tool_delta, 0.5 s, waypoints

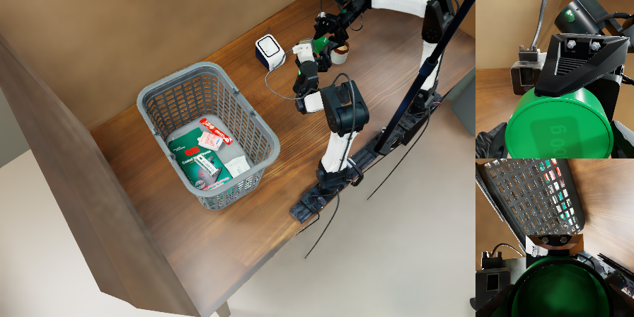R 285 949 951, -70 35 -62, 52 85 -11, 68. L 278 948 936, 39 -11 91, 77 -51 -39, 67. Camera 1194, -1 89 46, 100 1 0

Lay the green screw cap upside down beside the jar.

R499500500500500500496 L499500499501501499524
